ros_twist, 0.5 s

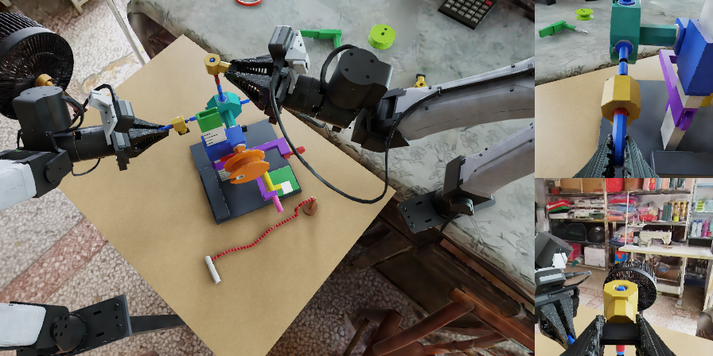R 266 -38 286, 60 79 12, 80 -60 0, 21. L 284 118 155, 6 -95 -31, -100 -6 2, 7. Camera -83 15 709, 36 -10 -93, -32 -95 -2

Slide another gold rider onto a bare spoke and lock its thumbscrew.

right_twist: {linear: {x: 0.001, y: 0.000, z: -0.002}, angular: {x: -0.02, y: 0.02, z: 0.01}}
right_gripper: {position: 0.009}
left_twist: {linear: {x: -0.001, y: 0.001, z: -0.004}, angular: {x: 0.01, y: 0.02, z: 0.00}}
left_gripper: {position: 0.005}
